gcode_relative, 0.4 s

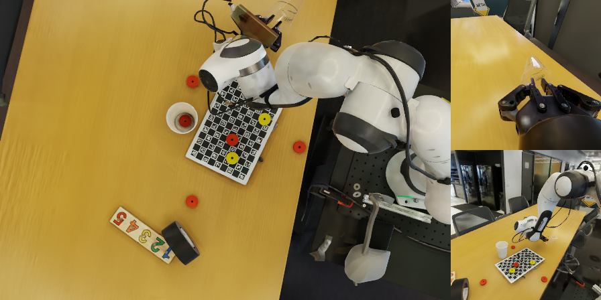R 521 -284 57, -30 -79 -54, -94 35 1, 20. Camera 488 219 1473, 3 -7 -100, -94 -35 0

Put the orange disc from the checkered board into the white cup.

G91 G1 X9.3 Y47.8 Z23.3 A5.7 B-2.5 C0.3 S56.0
